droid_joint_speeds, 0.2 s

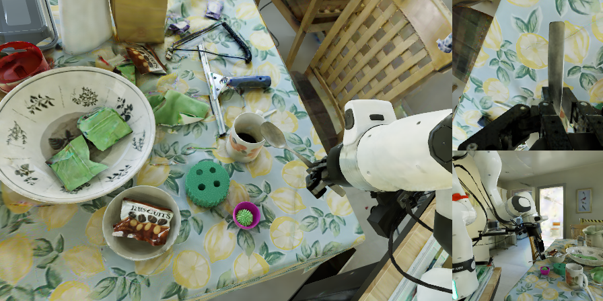R joints 1 -16 10 -166 -39 159 42, 379 51 157, 27 -21 -94, -5 97 -23, 14. Camera 379 432 720, 22 -43 -88, -69 -70 17

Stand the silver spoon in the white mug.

[-0.01, 0.04, 0.06, 0.16, -0.34, -0.16, -0.34, 1.00]
